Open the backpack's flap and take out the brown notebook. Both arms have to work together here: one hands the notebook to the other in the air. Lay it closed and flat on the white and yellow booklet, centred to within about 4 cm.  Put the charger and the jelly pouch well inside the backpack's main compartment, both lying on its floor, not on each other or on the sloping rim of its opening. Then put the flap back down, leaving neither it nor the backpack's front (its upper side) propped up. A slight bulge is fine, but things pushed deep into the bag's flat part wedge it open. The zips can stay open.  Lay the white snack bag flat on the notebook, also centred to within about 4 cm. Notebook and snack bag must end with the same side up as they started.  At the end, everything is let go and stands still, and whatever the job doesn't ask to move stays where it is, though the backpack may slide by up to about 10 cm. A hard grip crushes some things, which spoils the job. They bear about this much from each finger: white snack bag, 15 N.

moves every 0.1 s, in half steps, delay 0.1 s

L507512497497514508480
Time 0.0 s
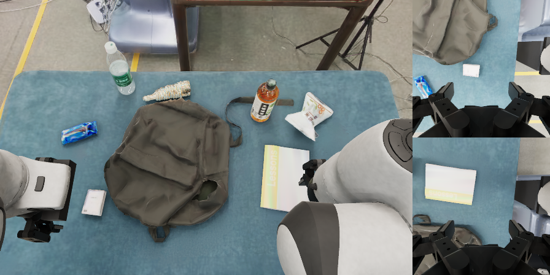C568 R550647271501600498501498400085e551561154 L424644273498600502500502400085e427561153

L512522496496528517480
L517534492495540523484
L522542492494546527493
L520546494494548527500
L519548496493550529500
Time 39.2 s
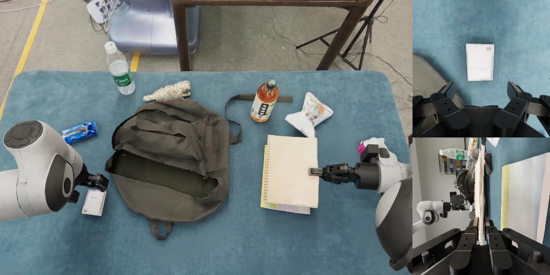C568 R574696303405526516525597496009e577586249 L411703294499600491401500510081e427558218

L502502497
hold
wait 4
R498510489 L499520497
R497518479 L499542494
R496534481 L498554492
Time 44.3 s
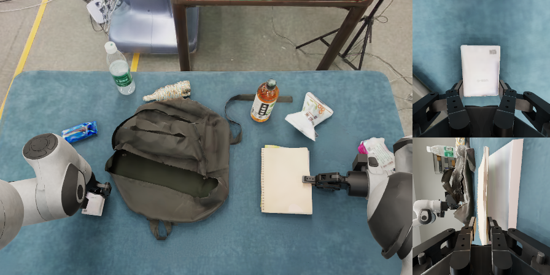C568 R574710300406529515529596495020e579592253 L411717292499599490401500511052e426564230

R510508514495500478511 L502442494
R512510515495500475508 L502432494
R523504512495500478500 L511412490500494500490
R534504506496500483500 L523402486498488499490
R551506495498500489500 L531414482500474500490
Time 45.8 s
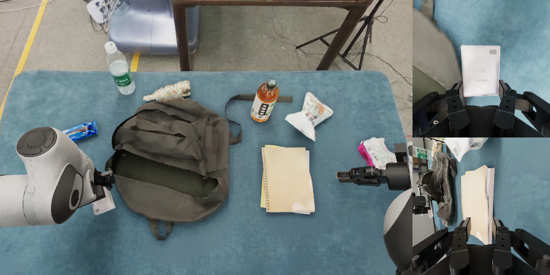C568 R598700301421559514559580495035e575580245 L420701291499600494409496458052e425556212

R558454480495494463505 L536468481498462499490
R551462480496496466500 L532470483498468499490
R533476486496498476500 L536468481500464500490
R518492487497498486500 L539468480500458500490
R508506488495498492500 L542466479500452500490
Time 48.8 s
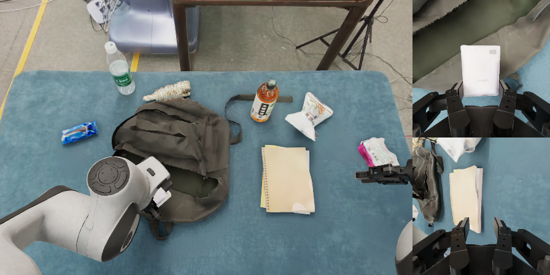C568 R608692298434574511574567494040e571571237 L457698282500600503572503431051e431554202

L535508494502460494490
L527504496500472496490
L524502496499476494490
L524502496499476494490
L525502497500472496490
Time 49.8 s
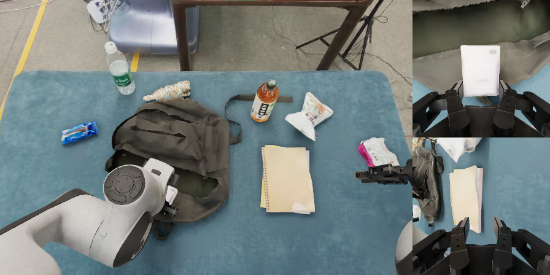C568 R607692298434574511574567494040e571571237 L464700280501600505591501458051e433555205

L509496501
L509496501
L509496501
L506496502
L503498502
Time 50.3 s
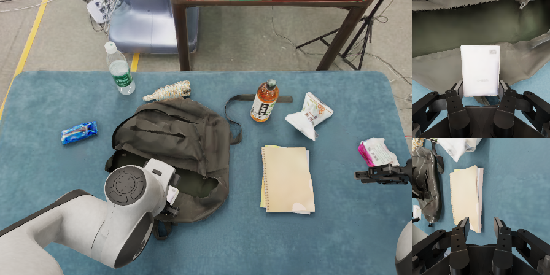C568 R607692298434574511574567494040e571571237 L465700280501600505591501459051e433555205

L500498504
L498498503
L498498503
hold
hold
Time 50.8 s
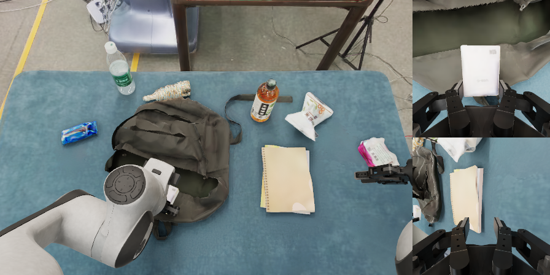C568 R607692298434574511574567494040e571571237 L465700280502600505592500460051e433555205

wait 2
R504504498499498497500e501498498
R517512492498492489500e507500497
R539524484494482480500e516500494
R565536484494474465500e525500490
R589538491496466455500e533500486
R608530505499460447500e536500481
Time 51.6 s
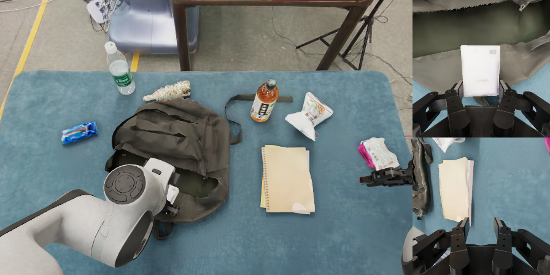C568 R614696295441581502581559500040e573572236 L465700280502600505591500460051e433555205

R622514524505454441500e538496474
R630494545511452438500e536494471
R628472563517450440500e533492467
R618456576522452443500e529490466
R601446579524458449500e522490469
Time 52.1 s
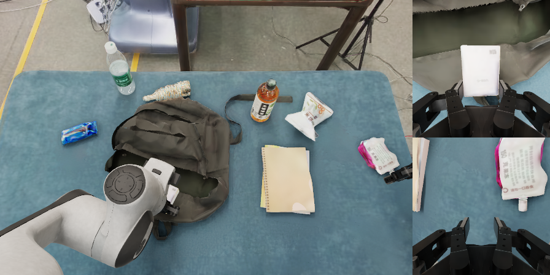C568 R637698300476597491593526527040e580572233 L465700280502600505591500459051e433555205

R579446572520466458500e517490473
R550458556517476470500e510492480
R525474535512484481500e503494488
R509488520506492490500
R501494510504494493500
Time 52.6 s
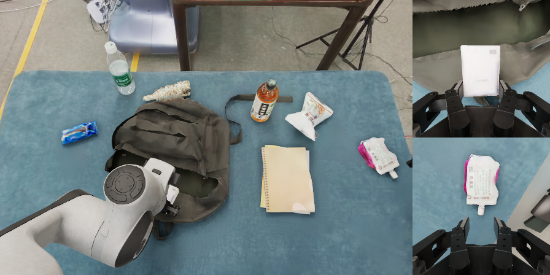C568 R650690310497600498590503544040e584572230 L465700280502600505591500459051e433555205

R499496509503496495500
R499496509503496495500
R497496508503496495500
R496496507
R496498502
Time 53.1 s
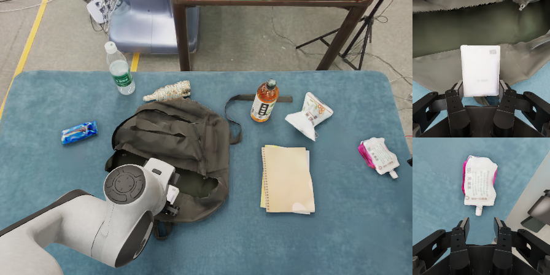C568 R651690311499600499589501546040e584572230 L465700280502600505591500459051e433555205

R497498498
R497500493
R497500493
R497498493
R498498496
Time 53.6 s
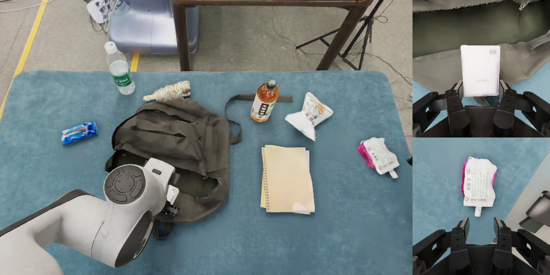C568 R651690311500600500588500547040e584571229 L465700280502600505591500459051e433555205

hold
hold
hold
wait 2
R500530496500506500500 L506518513
R500560488500512500500 L510536528
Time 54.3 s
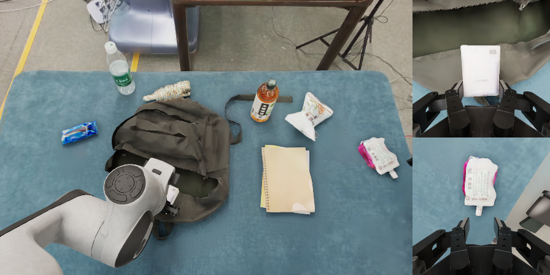C568 R650690311500600500589500546040e584571229 L465700280502600505591500459051e434555205

R499564487500514500500 L511540531
R503582485499516502500 L513556542500498500490
R505592484499518502500 L515566550
R508578488500516500500 L513560546
R508576491500514500500 L515558550
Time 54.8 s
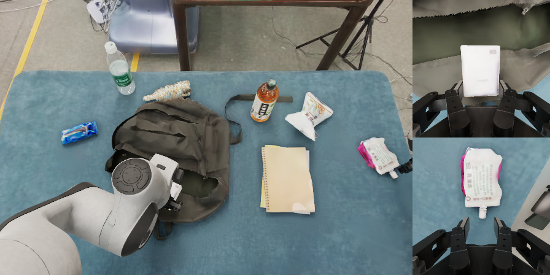C568 R649701308500600500592500539040e585573231 L467706284502600503591499459051e435557213

R510574492500514500500 L518552554504496500490
R511566498500510500500 L520542558504496500490
R512560500500508500500 L520536561504496500490
R511554502 L522528559508496498490
R511550505 L522524555511496498490
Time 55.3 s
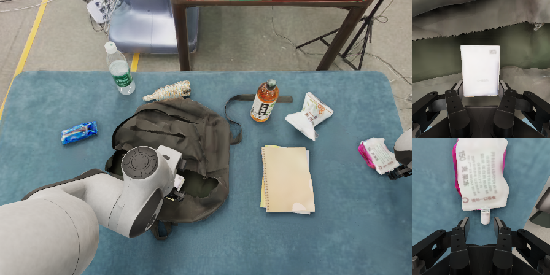C568 R649712306500600500594500534040e588578234 L468712293502600503591499460051e438562224

R511536505 L519518541511498498490
R512526508 L518516535513498499490
R512516508 L517514532514498497490
R513510509 L517512532514498497490
R513510509 L514512526511498498490
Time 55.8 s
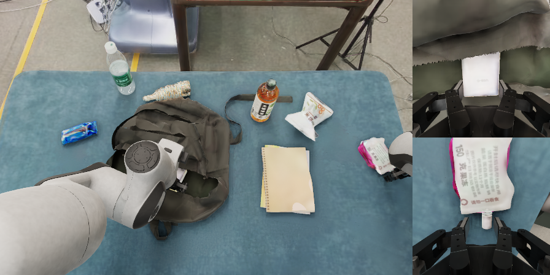C568 R648717305500600500594500533040e590580236 L470713299504600507592499460051e439564228

R513510509 L515510524511498498490
R513510509 L515510524511498498490
R509508508 L516510527512498496490
R505506508 L516510527512498496490
R498504506 L515510524512498496490
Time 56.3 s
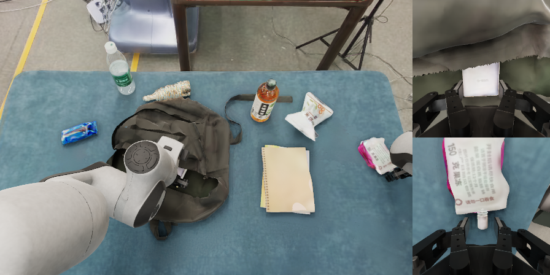C568 R650717306500600500595500531040e590581237 L471714302505599511592499460051e439565230

R498500503501498503460 L514510519509498497519
R498498499501498503460 L513508513508498498519
R500496496499498502464 L512508510507498500519
R499496494499498502473 L512508508506498499512
R499498494499498502483 L511510505
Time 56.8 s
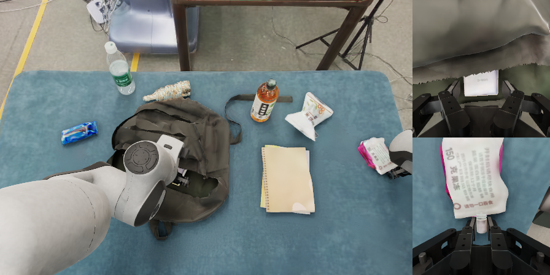C568 R650718307500600500595500531017e590582238 L471714304506599514592500460067e439566231

R499498494499498502484 L508510503
R499498494499498502484 L504510500
R499498494499500502484 L502506501
R498498496
R498498496
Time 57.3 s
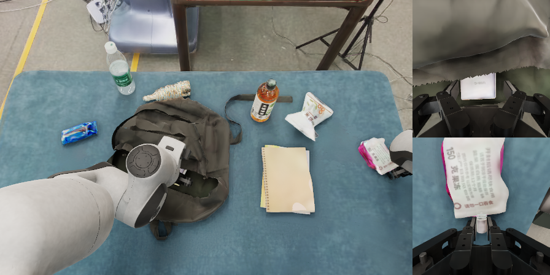C568 R650718307500600500595500532016e590582238 L473715305507599516592500461070e440567232

hold
hold
hold
hold
hold
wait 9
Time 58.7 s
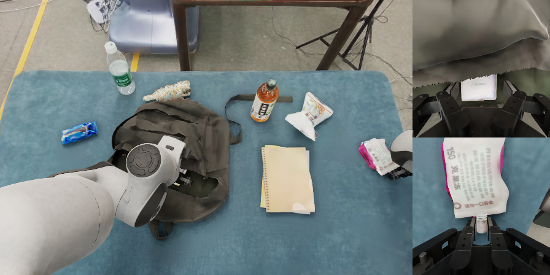C568 R650718306499600500595501532016e590582237 L473715305507598516592500461070e440567232

R497464501 L495476482
R500428500 L491452466
R475402494 L485430450
R454388487501504498490 L479414437
R428410480499506497490 L468406432
R409436472499510497490 L457406430
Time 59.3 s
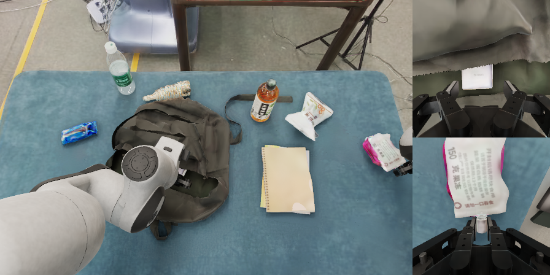C568 R648706306499600500595501532016e586575233 L472708302507598517592500461070e438562225

R399458468497510498490 L449410432
R422478474497508498490 L455432445
R428480475498508496490 L448438448
R430480476499510494490 L443440449
R424476475499510494490 L435438449
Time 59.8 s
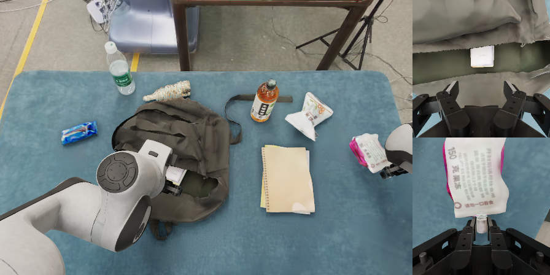C568 R631699302497600498596503528016e577566226 L466694294507598517593500462070e433555206

R441478481500508493490 L444448457
R437476483501508491490 L434454465497502501493
R434476481501508491490 L423462472494500501493
R425474480501510491490 L413464477493498500500
R443478485501508491490 L426474481
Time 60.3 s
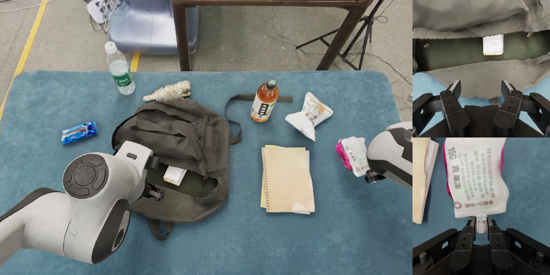C568 R617696298496600497597505524016e570561220 L455685290505599516593501463063e428553193

R440476485503508492490 L426478486494500501495
R437476483503508492490 L422482488494500501495
R426474481501508491490 L413484492493500500500
R442480487503508492490 L426488493494500501500
R438478486503508492490 L422486495494500501495
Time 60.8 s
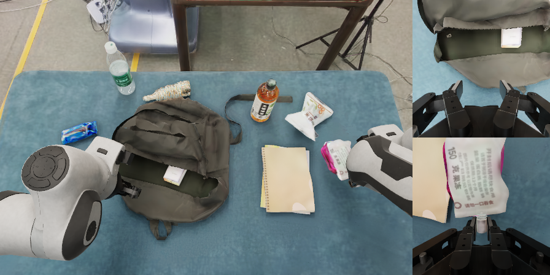C568 R604693295496600496598505520016e564558214 L443682290505599513594500465058e426553188

R434476484503508492490 L420484499493502503495
R424474482501508491490 L411482502492502502500
R439476487503508492490 L428484501493502503500
R436474485502508494490 L425484502493502503494
R433474483502508494490 L422482502492502502494
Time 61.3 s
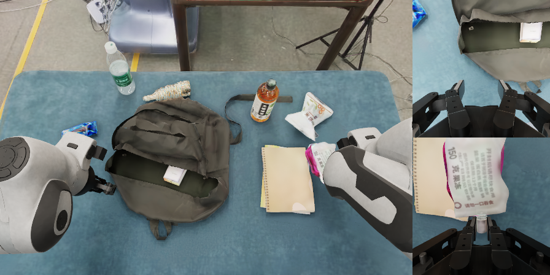C568 R590690291497600495599504516016e558555207 L428680291504599511595500468053e424553186

R425472480500510496490 L412482503492500502500
R438476486500508496490 L427484503492502502500
R432474487500508496490 L424486504492502502495
R426472486501510498490 L424488504492502502495
R415472484501512498490 L413488506492500502500
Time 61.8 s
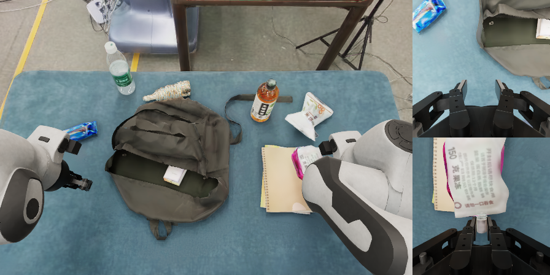C568 R577686287499600494599502513016e552553199 L414676292502600508596500471043e423553186

R431476489503510499490 L427494506492502502500
R428474487503510499490 L425494506490502501494
R423472486503512499490 L421494509490502501494
R413470484501512498490 L413492510489502502500
R430474491501510498490 L428496508490502501500
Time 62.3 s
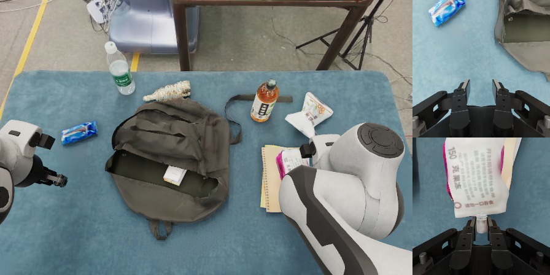C568 R563683283499600493600502508016e547553191 L400673293501600506596501473036e422553188

R427474489503510499490 L425496509490502501494
R422474488503510499490 L422496510490502501494
R413472484503512499490 L410494511489502502500
R430476491503510499490 L428496508490502501500
R427474489503510499490 L453500506491504499500
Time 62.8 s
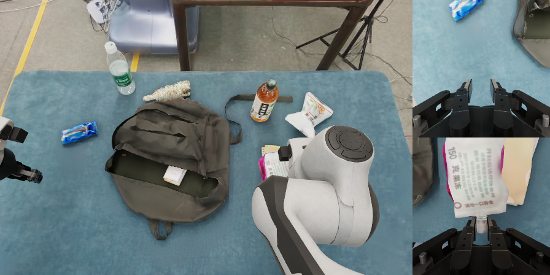C568 R548680280499600492600501504016e544553184 L386670294499600503597501476030e421553192

R422474488503510499490 L478504505494504498500
R412472486503512499490 L492506502494506498500
R428476490503510499490 L496506500494506498500
R424476489503510499490 L496506500494506498500
R421474490502510501490 L496504500496506500500
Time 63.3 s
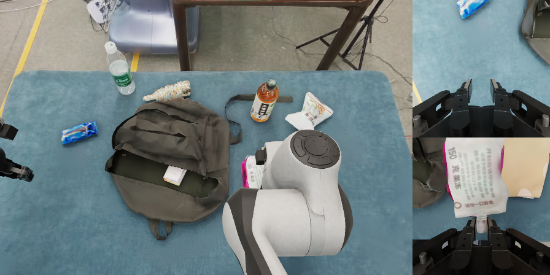C568 R535677276499600492600501500016e541554178 L382670295499600502597501476030e420553194

R410474488502510501490 L497504501
R426476493502508501490 L497504501
R419474496502510501490
R413474499502512501490
R400472500500512500490
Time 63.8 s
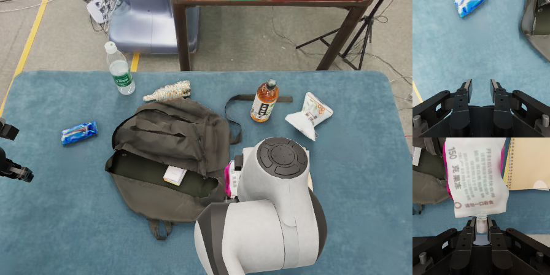C568 R523675273499600492600500497016e540555174 L382671295499600500597501474030e420553196

R417476504500510500490
R411478505499510502490
R407482507501510503490
R395484508498512503490
R411486509498510503490
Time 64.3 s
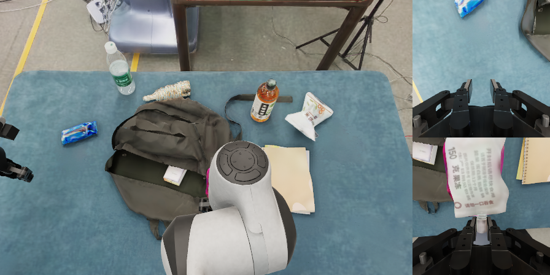C568 R510672270500600492600499492016e539555173 L382671295499600500596501474030e420553196

R404490512497510505490
R400494514497510505490
R388496516497510505490
R404498517497508505490
R399500521497510505490
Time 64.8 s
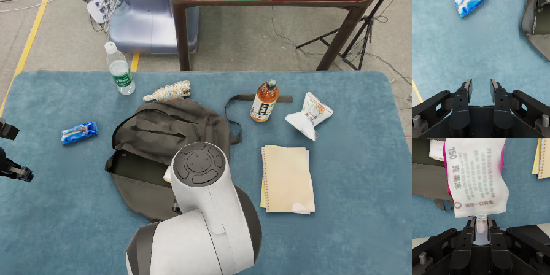C568 R494671269500600491599499487016e538555177 L382671295499600500596501474030e420553196

R397504524497510505490
R388508530498510503490
R408506532501508503490
R405510537501508503490
R403514540501510503490
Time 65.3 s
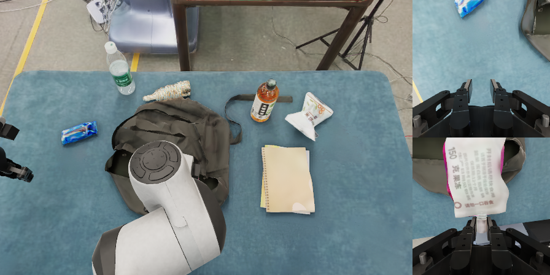C568 R479673269499599489599499483016e537554187 L382671295499600500596501474030e420553196

R392516542501510503490
R409514539501508503490
R405518541500510504490
R401522543500510504490
R389526543500512504490
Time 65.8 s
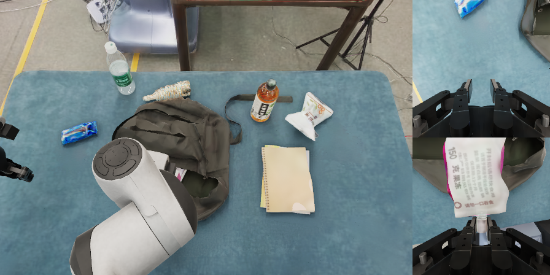C568 R466675271500599489598498479016e536555200 L382671295499600500597501474030e420553196

R404522538498510506490
R408540536498508506490
R416558539498506506490
R419570541500506504490
R431564537500506504490
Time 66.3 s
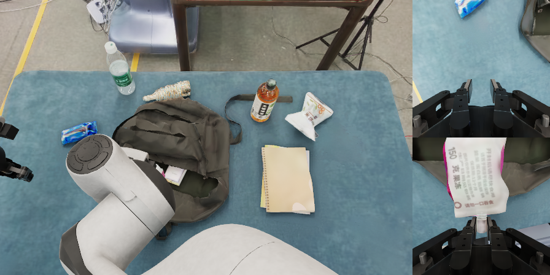C568 R455679273499599489597498476016e536558215 L382670295499600500597501474030e420553196

R443564537500506504490
R455560537502504504490
R462554537
R466548535
R468542532
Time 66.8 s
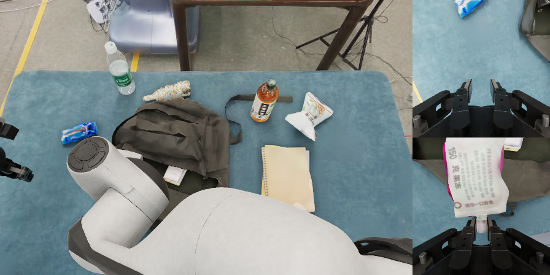C568 R449690275498599487597498475016e534564228 L382670295499600500597501474030e420553196

R471536531503504502490
R471532531503504502490
R471530531505504503490
R471530531505504503490
R473532530506504502490
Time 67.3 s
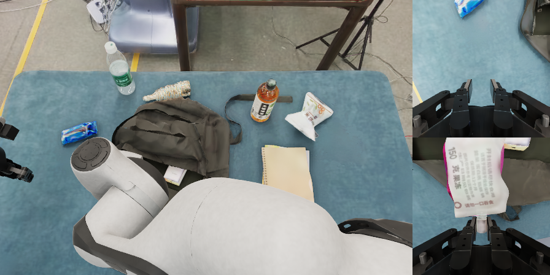C568 R447695276498599486597499475016e532568232 L382671295499600500597501474030e420553196

R476526527506502502490
R476522527506502502490
R477516525506502502490
R478512526506504502490
R478512526506504502490
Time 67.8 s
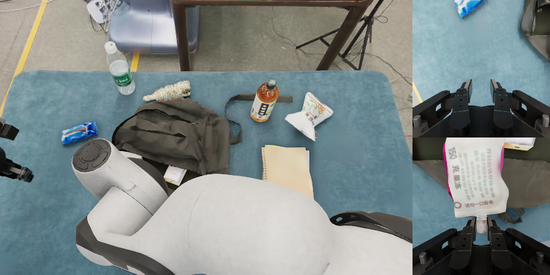C568 R447697277498599486597498475016e531569234 L382671295499600500597501474030e420553196

R479512525506504502490
R482512521
R487510513
R493506507
R498502503
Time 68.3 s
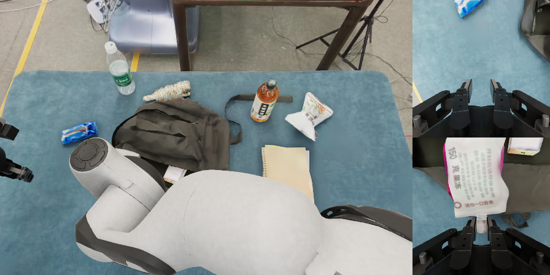C568 R444699280497599488596500474016e530571236 L382671295499600500597501474030e420553196

hold
R501496498
R501494498
R502496497
R504496498
R504496498
R504496498
R504496498
R504496498
R504496498
R504498498
R505498496
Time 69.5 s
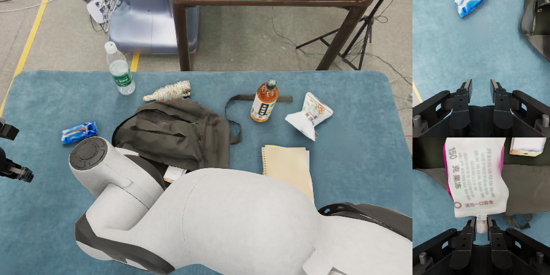C568 R444699280497599489596500473016e530571236 L382671295499600500597501474030e420553196

R505500496
R503500495
R503500495
hold
hold
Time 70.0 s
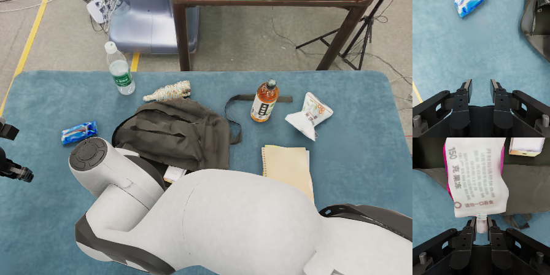C568 R444699280497599489596500474016e530571236 L382671295499600500597501474030e420553196

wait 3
R501524510496500502490
R503546521493500503490
R503562535493500503490
R501574550495498504490
R497570564499496502490
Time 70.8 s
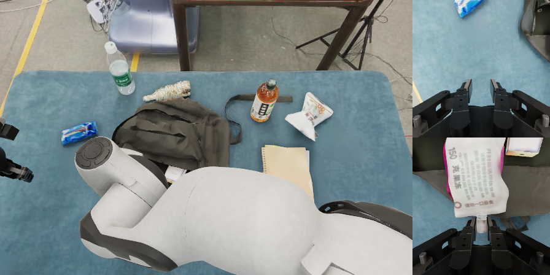C568 R446702281498599487596499472016e530572238 L382671295499600500597501474030e420553196

R491562573503496502490
R489552573506494502490
R488542571509494501490
R489534565507494500490
R490530560507494500490
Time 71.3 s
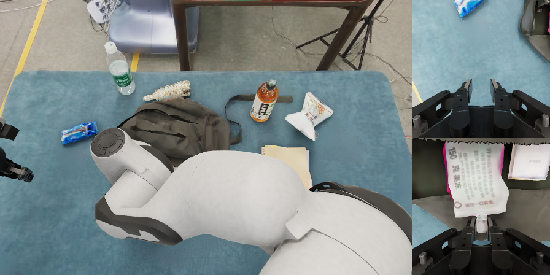C568 R449710291498599490596499472016e529578244 L382671295499600500597501474030e420553196

R491528558507494500490
R493528559507494500490
R494528561507494500490
R494528561507494500490
R493524548507494500519
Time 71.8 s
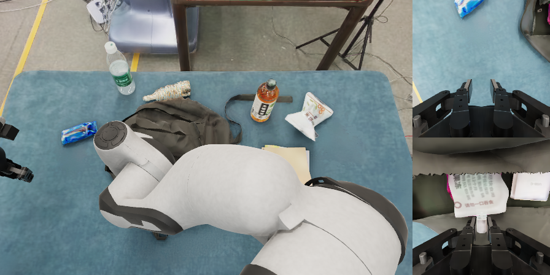C568 R450711299499600493596499471016e528581246 L382671295499600500597501474030e420553196

R491522537504494500519
R488520526504494500519
R487520520502494501511
R489522517502494501500
R492524516
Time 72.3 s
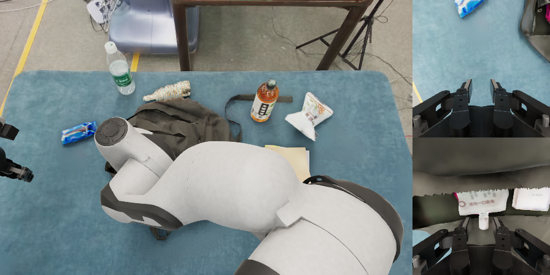C568 R449712302499600496596500472035e527582247 L382671295499600500597501474030e420553196

R493522515
R495518511
R496512507
R500506504
hold
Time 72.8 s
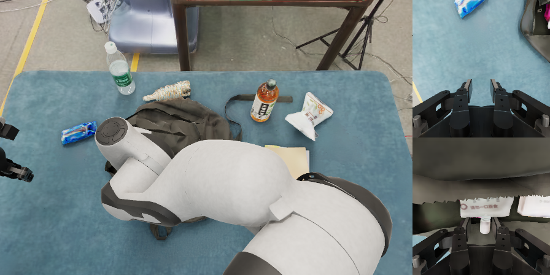C568 R448714304499600496597500474035e526584248 L382671295499600500597501474030e420553196

hold
R500468488504500498500
R496438476509500497500
R494412465512500496500
R495390452516502494500
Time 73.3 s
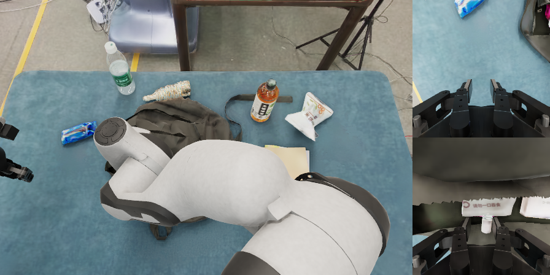C568 R447713304498600497597501475035e526583248 L382671295499600500597501474030e420553196

R505410451512504493500
R518438454507506493500
R527468462502506494500
R529486469499506494500
R527494472497506493500
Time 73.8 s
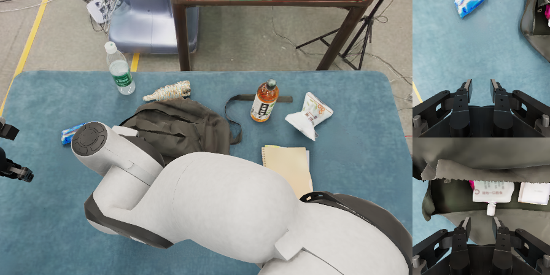C568 R444701301499600505597502477035e525576240 L382671295499600500597501474030e420553196

R525492476498506496500
R520490480498506496500
R514486485
R506488490
R500492493
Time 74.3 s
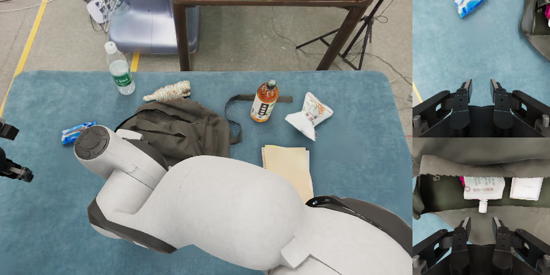C568 R447701299501600504597500474035e526574239 L382671295499600500597501474030e420553196

R496498495
R495502497
R496504500
R497504501
R496504502
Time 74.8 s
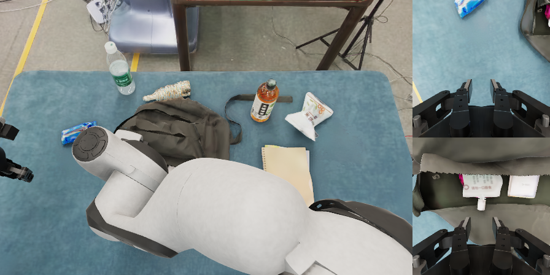C568 R447700298502600504596500474035e527573238 L382671295499600500597501474030e420553196

R496504502
R494504501
R494504501
R496504502
R496504502
R496504502
